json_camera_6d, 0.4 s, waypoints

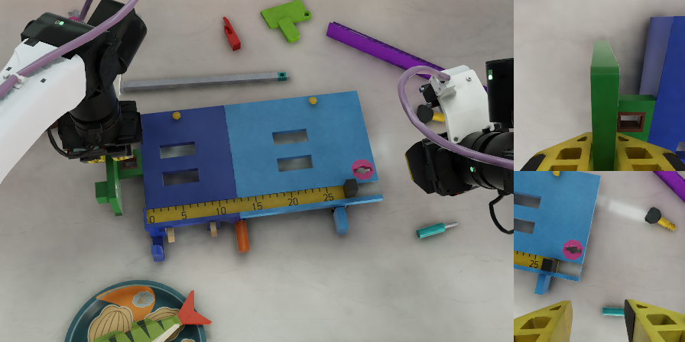R 214 -19 763, -22 -7 97, 93 -32 19, 34. L -198 -23 863, -6 41 91, 99 -12 12, 10. Camera 859, 4 -41 -91
{"right": {"position": [0.214, -0.019, 0.763], "rotation": [-0.295, -0.946, -0.138, 0.929, -0.317, 0.190], "gripper": 0.034}, "left": {"position": [-0.198, -0.023, 0.863], "rotation": [-0.155, -0.906, 0.394, 0.986, -0.118, 0.118], "gripper": 0.010}}

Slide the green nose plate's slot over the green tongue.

{"right": {"position": [0.213, -0.019, 0.763], "rotation": [-0.295, -0.946, -0.138, 0.929, -0.317, 0.190], "gripper": 0.034}, "left": {"position": [-0.182, -0.024, 0.864], "rotation": [-0.148, -0.905, 0.399, 0.989, -0.123, 0.087], "gripper": 0.000}}
